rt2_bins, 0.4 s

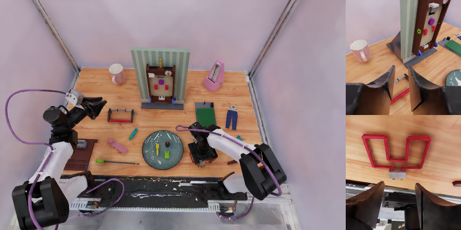R 132 -215 34, -2 -2 -100, 32 -95 1, 55. L 331 252 256, 80 -60 4, -60 -80 0, 24. Camera -120 -49 917, 50 -1 -86, 1 -100 2

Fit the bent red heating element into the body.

0 128 128 119 128 128 128 88 128 128 128 128 128 128 184
